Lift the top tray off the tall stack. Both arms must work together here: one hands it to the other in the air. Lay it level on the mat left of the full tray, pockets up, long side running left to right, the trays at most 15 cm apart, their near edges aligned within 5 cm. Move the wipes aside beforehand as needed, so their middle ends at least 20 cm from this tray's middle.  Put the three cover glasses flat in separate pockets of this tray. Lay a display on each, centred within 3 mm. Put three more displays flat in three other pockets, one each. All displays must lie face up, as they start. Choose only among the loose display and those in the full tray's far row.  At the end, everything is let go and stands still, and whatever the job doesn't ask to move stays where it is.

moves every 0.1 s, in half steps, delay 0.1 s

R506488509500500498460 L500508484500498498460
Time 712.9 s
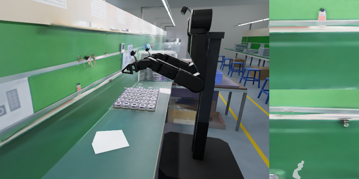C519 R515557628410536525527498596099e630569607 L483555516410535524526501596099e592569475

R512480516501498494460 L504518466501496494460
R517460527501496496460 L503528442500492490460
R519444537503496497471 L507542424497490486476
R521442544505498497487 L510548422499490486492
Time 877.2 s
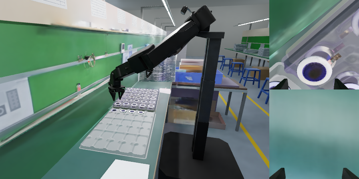C519 R531593627474596502508501600057e600521669 L469607509498600501582501558045e519519464

L510522498
L512520497
L510514498
L508510498
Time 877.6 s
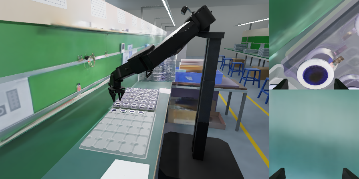C519 R531593627474596502508501600057e600521669 L469609509498600501581501558045e520520464

L508510498
L508510498
L508508498
L506508499
L502504500
hold
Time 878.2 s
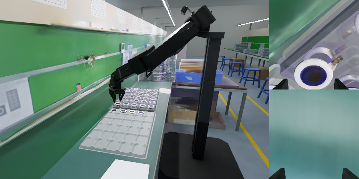C519 R531593627474596502508501600057e600521669 L470610509498600501581501558045e520520464

hold
hold
L502504500
L504508501
L504510501
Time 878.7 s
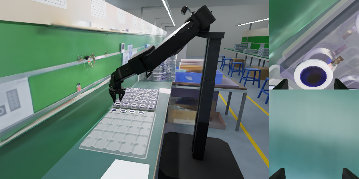C519 R531593627474596502508501600057e600521669 L470611509498600501581501558045e520520464

L504512501
L504510499
L503512497
L501510498
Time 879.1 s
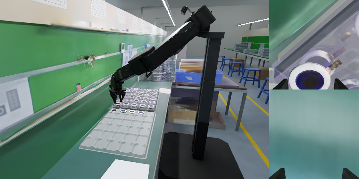C519 R531593627474596502508501600057e600521669 L471612509498600501581501558045e520521465

L501508496
L501506494
L501506494
L501506494
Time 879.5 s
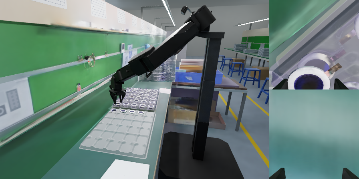C519 R531593627474596502508501600057e600521669 L471613510498600502582500558045e520522466

L502508493
L502508493
L502508491
L500500500500500500500
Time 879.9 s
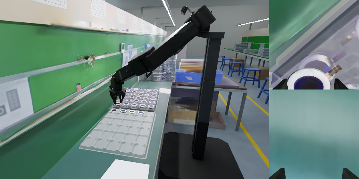C519 R531593627474596502508501600057e600521669 L471614510498600502582500558045e520522466

hold
hold
hold
L500500500500500500489
L500500500500500500489
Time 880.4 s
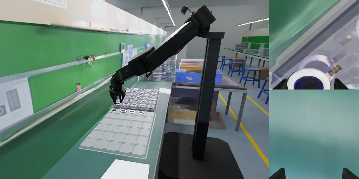C519 R531593627474596502508501600057e600521669 L471614510498600502582500558043e520522466

L500500498500500500493
hold
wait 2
L494496499500500500506
L488490501
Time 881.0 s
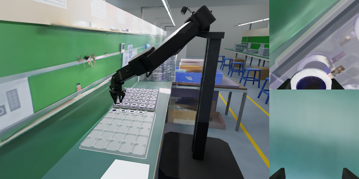C519 R531593627474596502508501600057e600521669 L471614510498600502582500557038e520522466

L489476496
L492464492
L508462473502496501500
L517462451503494503500
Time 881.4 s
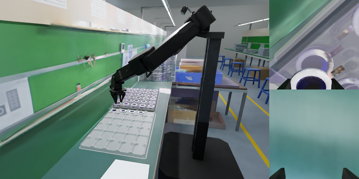C519 R531593627474596502508501600057e600521669 L472612508500600500582500558038e521521464

L519470452
L532488455502496500500
L537494456504494499500
L540494453504496499500
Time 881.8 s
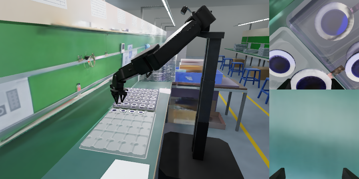C519 R531593627474596502508501600057e600521669 L476608497498600500579502562038e525518452

L524492455
L522492456502494500500
L527490457504494499500
L538494446502494500500
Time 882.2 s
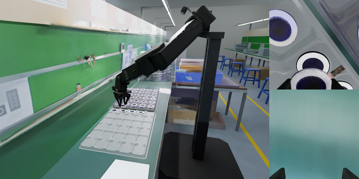C519 R531593627474596502508501600057e600521669 L482609487499600499576501564038e530517443

L525494451e533494459
L525494457502496500500e532496463
L524496461504496501500
L529496456502496501500
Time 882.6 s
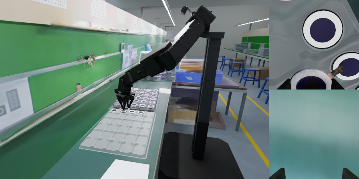C519 R531593627474596502508501600057e600521669 L488609476500600499574501568038e536515435

L520494454500494500500
L511504477
L504512493
L506518490500498500500
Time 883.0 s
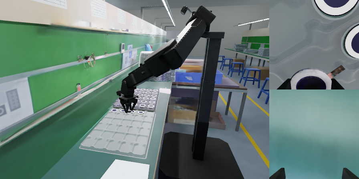C519 R531593627474596502508501600057e600521669 L492611468500600499572501569038e540513431

L504516489
L498514499
L497514503
L497514503
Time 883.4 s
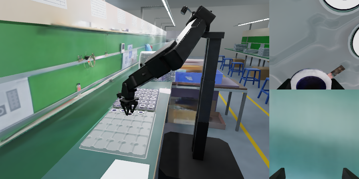C519 R531593627474596502508501600057e600521669 L492613467499600499571501570038e540515431

L499516502
L499516502
L500514502
L502508500
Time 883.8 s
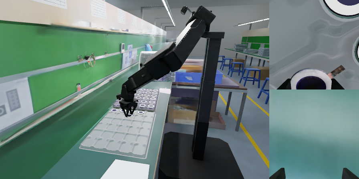C519 R531593627474596502508501600057e600521669 L492616467499600499571501570038e539516433

hold
hold
hold
L500500502500500500514
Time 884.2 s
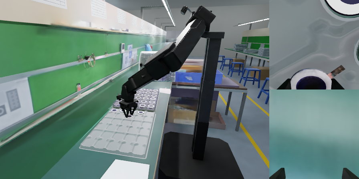C519 R531593627474596502508501600057e600521669 L492617467500600499571501570038e539517433

L500500502500500500507
hold
hold
hold
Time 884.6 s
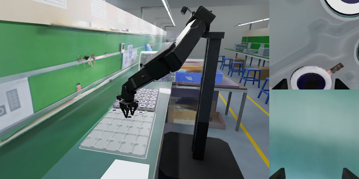C519 R531593627474596502508501600057e600521669 L492617467500600499571501570046e539517433

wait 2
L496494501
L494490499
L492474500
L492460502
L488444526
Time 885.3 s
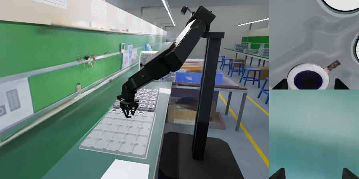C519 R531593627474596502508501600057e600521669 L493616467501600498572500570046e539516433

L483436539503498505500
L478448571508500506500
L477464586508500506500
L478476588505500505500
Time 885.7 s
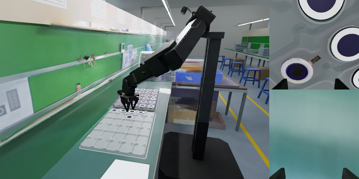C519 R531593627474596502508501600057e600521669 L493609473501600497570502571046e539515432

L482480570507504502500
L480478562505502505500
L478480561
L478480579
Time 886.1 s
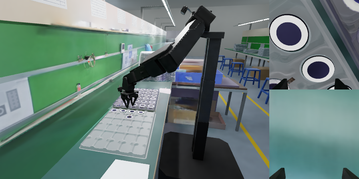C519 R531593627474596502508501600057e600521669 L493608485501600498570501572046e536519437

L482480572507504504500e489520529
L482480564505502505500e490518527
L481482560
L489490575
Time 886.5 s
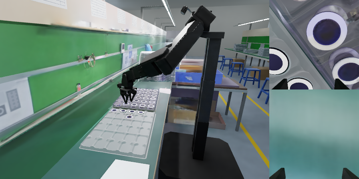C519 R531593627474596502508501600057e600521669 L490607498499600499570501572046e534523443

L490490562
L480484554
L475484551
L476484572501498504500
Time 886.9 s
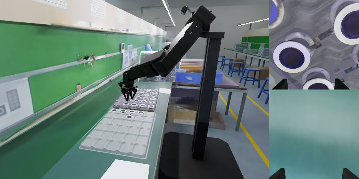C519 R531593627474596502508501600057e600521669 L491607510500600500570500572046e531527451

L484486561
L482486552
L477488549
L475486568499496504500
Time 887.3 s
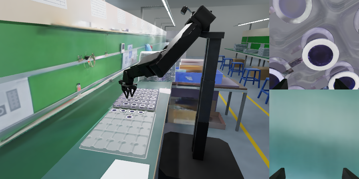C519 R531593627474596502508501600057e600521669 L490606522500600500570500572046e528530459

L483484559
L484486553e475488541
L477488549e472484548
L472484564
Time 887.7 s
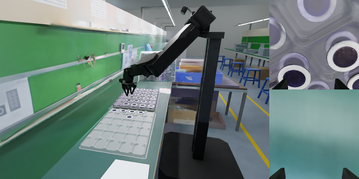C519 R531593627474596502508501600057e600521669 L490606534500600500569500572046e525531469

L483484558
L483486551503498503500
L477488549
L475486566
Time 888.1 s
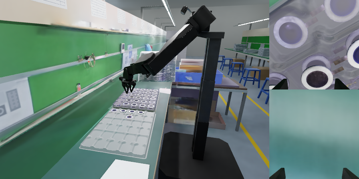C519 R531593627474596502508501600057e600521669 L489606545500600501569499573046e522531479

L481482558
L482484552e480478552
L474488547e481474558
L469486561497496505500
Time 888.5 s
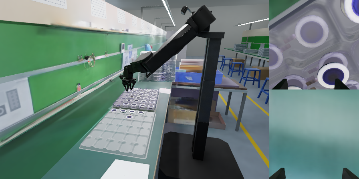C519 R531593627474596502508501600057e600521669 L488605557500600502569499573046e521531490

L480482556
L483486549
L474490547
L469488553499496504500
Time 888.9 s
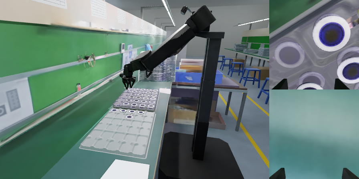C519 R531593627474596502508501600057e600521669 L488605569499600502568499573046e520529502

L481482550
L483494533
L480504521
L479508513497494503500
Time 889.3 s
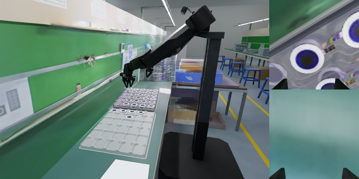C519 R531593627474596502508501600057e600521669 L487605579498600503569499573046e521528513

L483496514
L485496506
L482500494
L484504492
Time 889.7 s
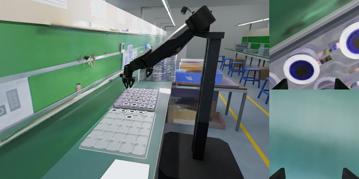C519 R531593627474596502508501600057e600521669 L487608581498600502568500574046e522528517

L490506494
L495508495
L495508497
L497508497
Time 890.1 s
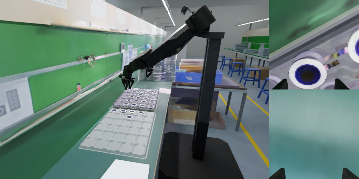C519 R531593627474596502508501600057e600521669 L485609580496600502567501574046e522528518

L499506496
L499504496
L500504498
hold
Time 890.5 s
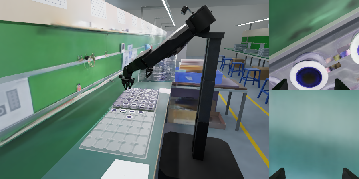C519 R531593627474596502508501600057e600521669 L485610580496600502567501574046e522528518

hold
hold
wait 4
L499504496
L500508492
